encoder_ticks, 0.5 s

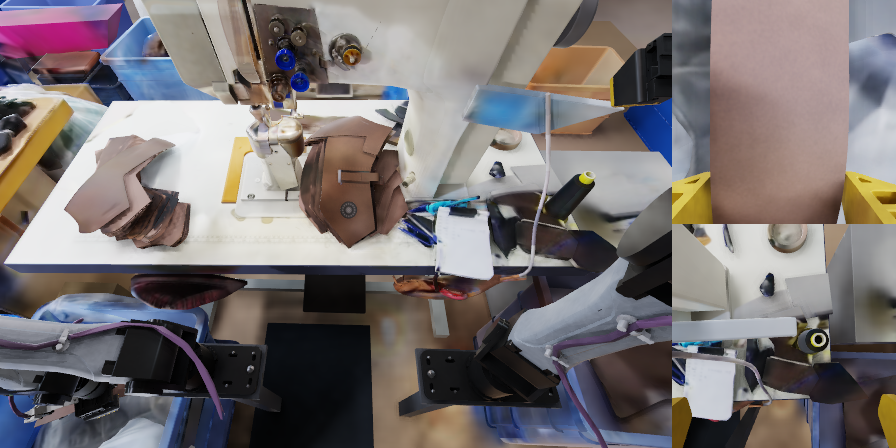R joints -40 89 110 -87 -19 -36, 274 -394 314, 50 0 -87, -1 -100 0, 93. L joints 93 147 38 36 1 -24, -8 516 -219, 1 29 -96, 90 42 13, 58. Camera -84 -1 553, 56 2 -83, 3 -100 -1
1593,3059,3301,1054,1835,1641,93,3101,3717,2477,2456,2060,1778,58

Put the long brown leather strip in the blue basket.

1593,3059,3301,1054,1835,1641,93,3101,3717,2477,2454,2060,1778,85
